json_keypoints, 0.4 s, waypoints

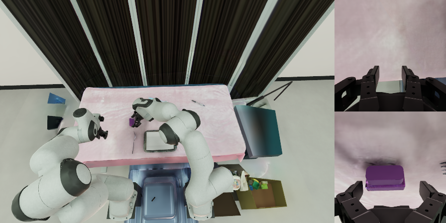R 529 241 38, -12 70 -71, -99 -14 3, 85. L 338 410 171, 0 0 -100, -3 -100 0, 36. Camera -106 -43 1213, 53 0 -85, -1 -100 0
{"right": {"points": [542.9, 157.5, 122.9, 580.7, 248.4, 36.6, 476.8, 234.0, 39.7]}, "left": {"points": [337.6, 410.5, 290.7, 336.7, 382.2, 170.7, 338.3, 438.2, 170.6]}}

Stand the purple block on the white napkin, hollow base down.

{"right": {"points": [546.8, 167.7, 107.8, 587.8, 258.8, 23.1, 483.8, 244.9, 22.8]}, "left": {"points": [338.1, 410.5, 290.6, 337.5, 382.4, 170.6, 339.1, 438.0, 170.5]}}
